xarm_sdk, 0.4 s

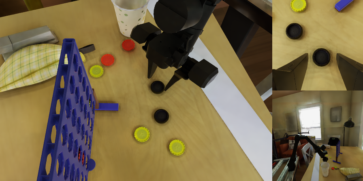R 420 47 31, 51 6 -86, 11 -99 0, 43. Camera 645 225 532, -30 -34 -89, -75 67 0
arm.set_servo_cartesian([420.3, 47.2, 31.1, 179.9, -30.6, 6.4])
arm.set_gripper_position(424)

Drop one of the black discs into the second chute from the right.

arm.set_servo_cartesian([422.1, 48.0, 22.2, 180.0, -30.3, 6.4])
arm.set_gripper_position(430)
